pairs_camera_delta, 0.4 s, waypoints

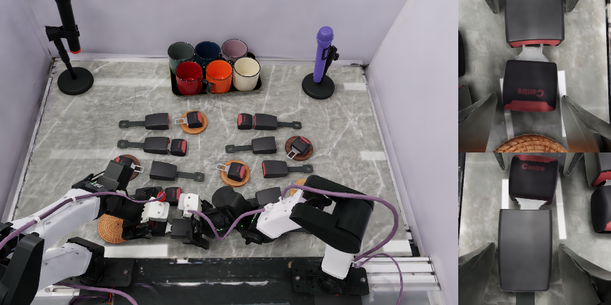R -116 207 955, -91 19 37, 2 -86 50, 69. L -208 194 954, 65 43 62, -7 85 -52, 68. Camera 963, 6 -49 -87

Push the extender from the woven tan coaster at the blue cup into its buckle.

R: position x=-3 y=-7 z=-10 rotation rx=+0.2 ry=+0.1 rz=-0.1 | L: position x=-9 y=-2 z=-10 rotation rx=+0.7 ry=+10.1 rz=-8.1 grip=+1
